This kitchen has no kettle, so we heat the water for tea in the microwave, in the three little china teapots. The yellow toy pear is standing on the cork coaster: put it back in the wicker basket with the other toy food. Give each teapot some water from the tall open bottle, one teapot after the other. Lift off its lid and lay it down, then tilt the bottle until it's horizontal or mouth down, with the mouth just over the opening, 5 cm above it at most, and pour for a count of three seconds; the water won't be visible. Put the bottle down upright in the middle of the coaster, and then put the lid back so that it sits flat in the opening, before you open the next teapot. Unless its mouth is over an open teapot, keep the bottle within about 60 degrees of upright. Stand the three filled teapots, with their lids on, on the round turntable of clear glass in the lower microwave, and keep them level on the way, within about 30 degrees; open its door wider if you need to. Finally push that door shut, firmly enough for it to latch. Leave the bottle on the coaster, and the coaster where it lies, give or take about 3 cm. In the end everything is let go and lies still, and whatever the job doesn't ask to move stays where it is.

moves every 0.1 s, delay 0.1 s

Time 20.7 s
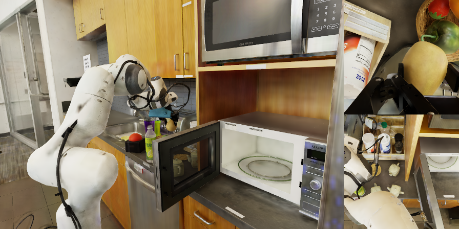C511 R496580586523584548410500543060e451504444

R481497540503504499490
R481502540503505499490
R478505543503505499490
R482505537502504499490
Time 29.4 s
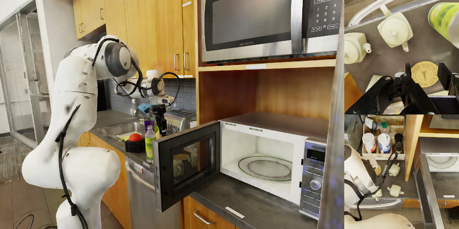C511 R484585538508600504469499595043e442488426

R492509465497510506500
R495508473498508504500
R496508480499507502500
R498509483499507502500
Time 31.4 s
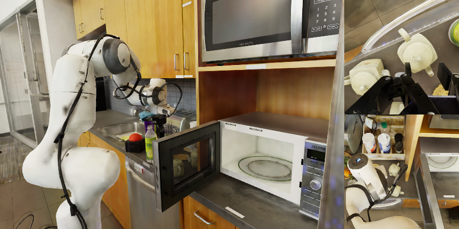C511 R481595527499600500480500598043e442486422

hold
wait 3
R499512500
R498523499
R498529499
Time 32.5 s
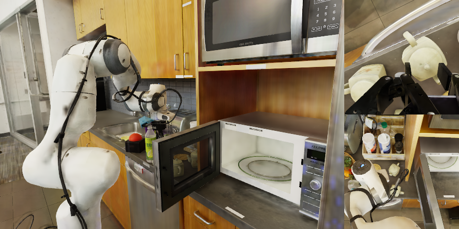C511 R481603525500600500480500598043e442487423

R498510506
R497506506
R497504506
R498503505
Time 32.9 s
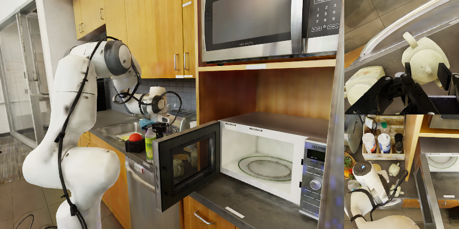C511 R481605525500600500481501598043e443487425

R499503505
R500501504500499500460
R501500503500499500460
R501499503500500500460
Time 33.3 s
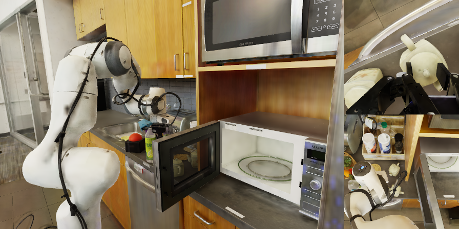C511 R480606526500600500480500598035e443488425

R501499501500500500470
R501499500500500500479
R501500499500500500489
R501500499500500500490
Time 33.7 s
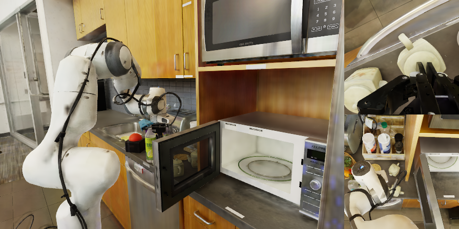C511 R480606526500600500480500598010e443488426

R501500499500500500490
R501500499500500500490
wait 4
R501486499
R501473499
R514469505499503500490
R526468508499506501490
R529475508499507500490
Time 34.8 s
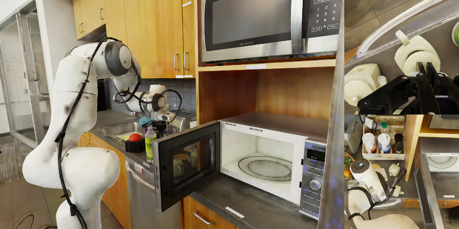C511 R482601528500600501481499598009e443488425

R535485512499509500490
R537495516498510500490
R538501519498511501490
R535516519498511501490
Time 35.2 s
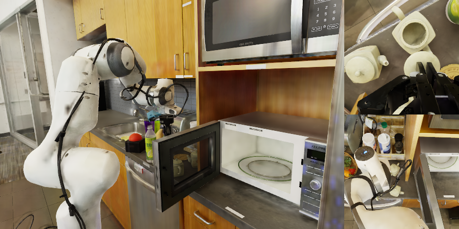C511 R492595531500600502488498599009e446489427

R530529518498510500490
R522532514497508500490
R513537511498506500490
R507535510499505499490
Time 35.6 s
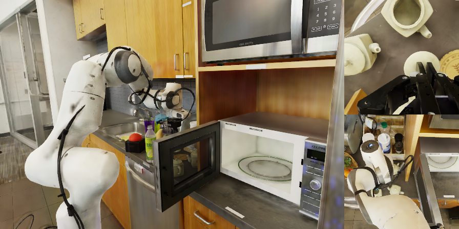C511 R501603534499600500494500600009e449495434

R503531508500504499490
R501526506500503499490
R500519505500503499490
R500515505
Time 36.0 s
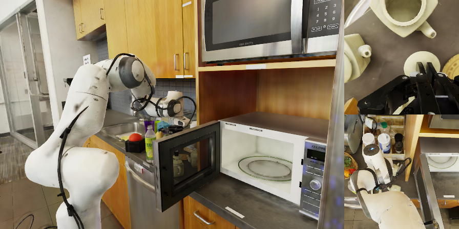C511 R502613535499600499496501600009e451499439

R499511505
R499510505
R499509505
R498509504
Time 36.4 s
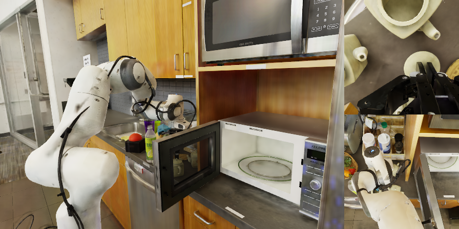C511 R502617535500600499496501600009e451501441

R498509504
R498508504
R498506504
R498503503
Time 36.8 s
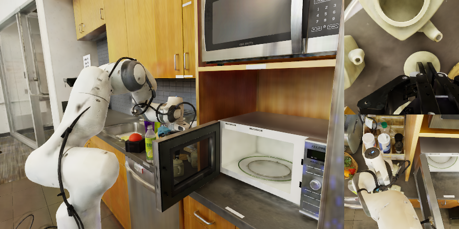C511 R502620536500600498496502600009e451502442

R498501503
R498499503
R498499503
R498499503
R498499503
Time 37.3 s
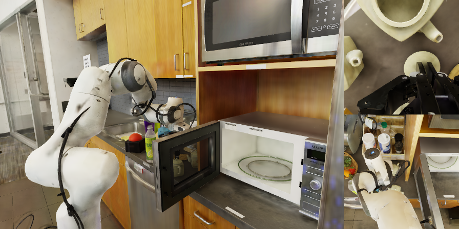C511 R502620536500600499496501600009e451503442

R499499502
hold
hold
hold
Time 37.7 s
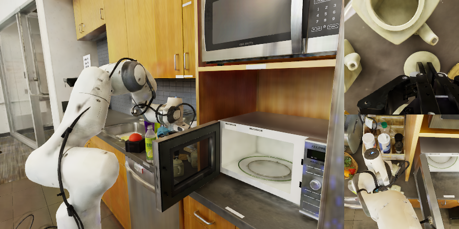C511 R502620537500600499498501600009e451503442

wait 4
R500502499
R500505499
R500505499500500500523
R501505498500500500523
R501504498500500500523
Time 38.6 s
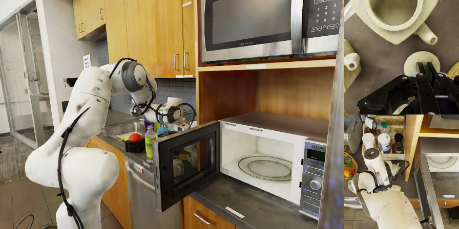C511 R502620537500600500498500600014e452503442

R501504499500500500514
R500504499500500500505
R500504499
R500504499
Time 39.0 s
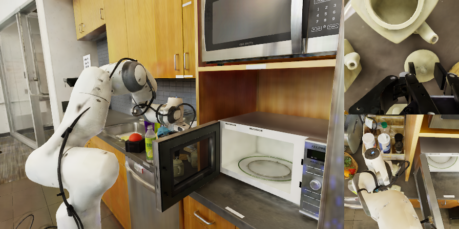C511 R502620537500600500499500600033e452503442

R500503499
hold
hold
hold
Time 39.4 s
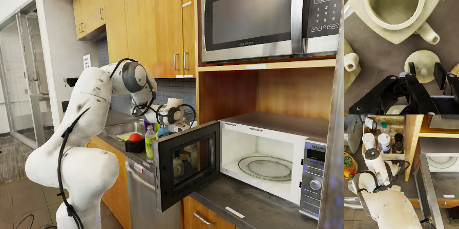C511 R502621537500600499499501600032e452503442

hold
R499483499
R499466499
R496447497500500499540
R492431493499500498540
R480425483499500493540
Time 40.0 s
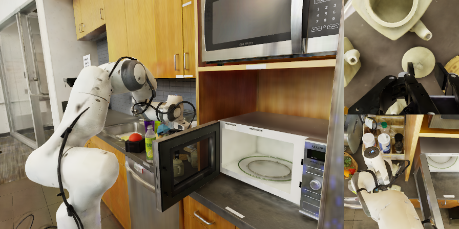C511 R502615538500600501498499600040e451500440

R468425475498501489540
R454431467498502485532
R446437461497502483524
R459456465498502488514
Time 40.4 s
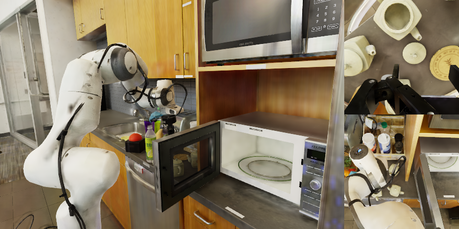C511 R495594536511599502499498600076e445491430

R459459465498502486506
R460458465498503483500
R453457470498503478500
R443455475498503476500
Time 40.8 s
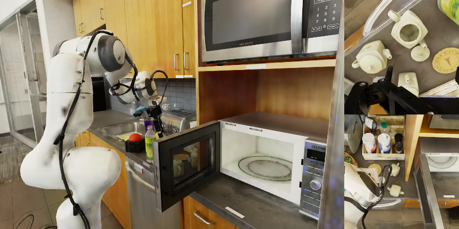C511 R482582530527596501500499600086e438484418

R443463485499502476500
R449471493499502476500
R465482497499502480500
R472492506499502480500
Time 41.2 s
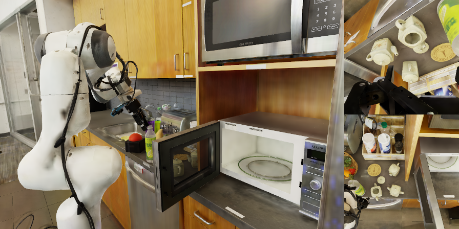C511 R464572527549587501500499600086e433481412

R475497515499503479500
R478500519499503481500
R477507528498502481500
R478512535498502481500
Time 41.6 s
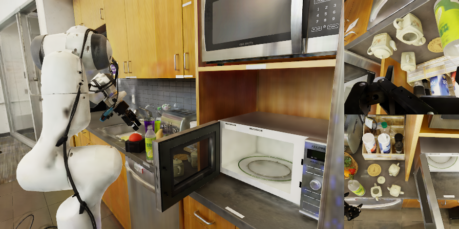C511 R455572530563577501500499600086e429483416

R479515539498502480500
R486511532499502484500
R488514534499502485500
R492513533500502486500
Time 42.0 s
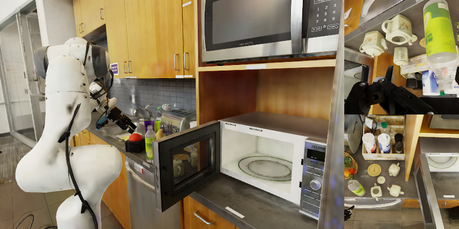C511 R448577538574567501499500600086e423489428

R493512533500502487500
R493512530500502488500
R495507524499502490500
R501505518500502491500
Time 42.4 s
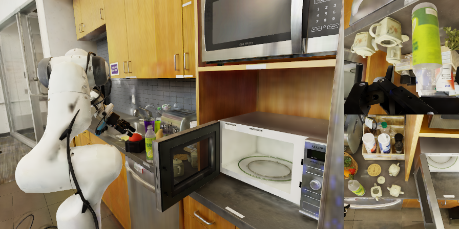C511 R446583545580560501499500600086e419496437

R506502513500502493500
R509500510500502494500
R510498508500502495500
R510498507500501495500
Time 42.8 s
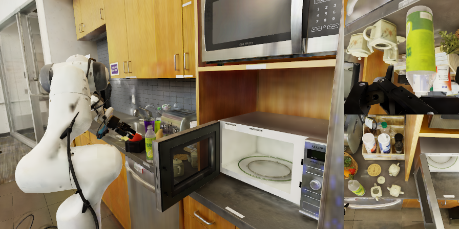C511 R446587548582557500500500600086e417500441

R509498507500501495500
R509499507500501495500
R508500507500501495500
R507498507501501496500
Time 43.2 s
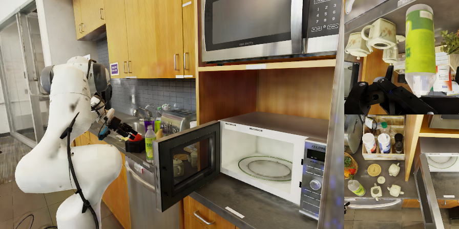C511 R448588549583556499500501600086e417501442

R505496506501501496500
R504494506501501497500
R504494506
R504494505
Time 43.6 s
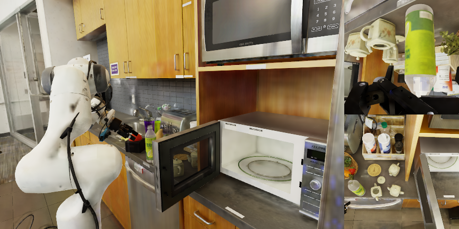C511 R449589549583555499501501600086e417502443

R504494505
R503495504
R501496502
R499497500
